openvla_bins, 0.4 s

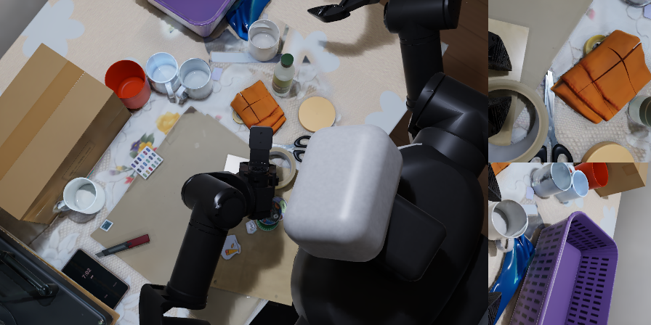R 143 -377 1164, -80 -3 61, 18 -96 20, 92. L 33 8 1264, 4 -23 97, 100 8 -2, 27. Camera 1290, 0 -18 -98

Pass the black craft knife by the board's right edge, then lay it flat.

128 128 128 128 128 128 255 96 139 83 127 133 167 97
